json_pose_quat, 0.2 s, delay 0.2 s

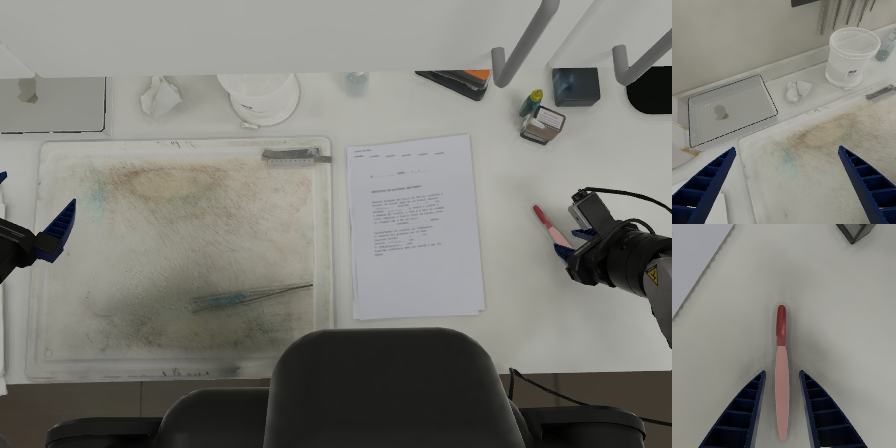R 287 -387 31, 34 23 -91, 56 -83 0, 34. L 343 419 218, 75 -30 -59, -38 -92 -2, 102. Camera 129 4 1120, 18 0 -98, -2 -100 0
{"right": {"position": [0.287, -0.387, 0.031], "rotation": [0.061, -0.936, -0.286, -0.198], "gripper": 0.034}, "left": {"position": [0.343, 0.419, 0.218], "rotation": [0.080, 0.873, -0.179, 0.447], "gripper": 0.102}}

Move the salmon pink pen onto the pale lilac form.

{"right": {"position": [0.287, -0.386, 0.024], "rotation": [0.061, -0.935, -0.286, -0.199], "gripper": 0.033}}
